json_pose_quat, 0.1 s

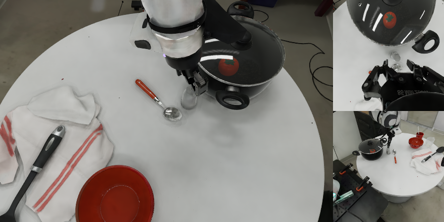R 601 19 104, -9 19 -98, 87 49 1, 68. Camera 903 -43 549, -45 1 -89, 2 100 0
{"arm": {"position": [0.601, 0.019, 0.104], "rotation": [0.089, -0.500, -0.859, -0.060], "gripper": 0.068}}

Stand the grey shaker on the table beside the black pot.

{"arm": {"position": [0.606, 0.019, 0.095], "rotation": [0.091, -0.507, -0.856, -0.054]}}
